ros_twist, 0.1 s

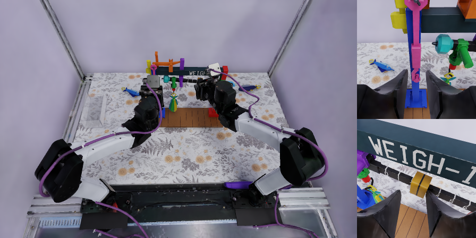R 422 -85 261, 93 35 -10, 35 -94 1, 37. L 376 109 280, 100 -2 2, -2 -100 -1, 27. Camera -199 42 899, 57 -4 -82, -3 -100 2

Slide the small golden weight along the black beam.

right_twist: {linear: {x: -0.011, y: -0.026, z: 0.002}, angular: {x: 0.00, y: 0.00, z: 0.00}}
right_gripper: {position: 0.036}
left_twist: {linear: {x: 0.000, y: 0.000, z: 0.000}, angular: {x: 0.00, y: 0.00, z: 0.00}}
left_gripper: {position: 0.027}
